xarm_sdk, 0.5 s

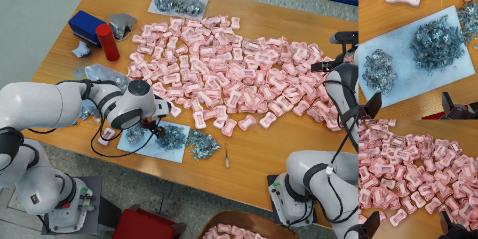R 348 -530 407, 47 1 -88, 1 -100 0, 90. L 231 125 140, -2 -1 -100, -58 -82 2, 90. Camera -227 12 1225, 43 -1 -90, -3 -100 0
right.set_servo_cartesian([348.1, -530.2, 407.4, -179.9, -28.0, 0.7])
right.set_gripper_position(850)
left.set_servo_cartesian([230.8, 125.2, 140.3, 178.9, 0.3, -35.3])
left.set_gripper_position(849)

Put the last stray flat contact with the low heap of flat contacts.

left.set_servo_cartesian([233.4, 121.4, 142.6, 179.8, -0.1, -34.1])
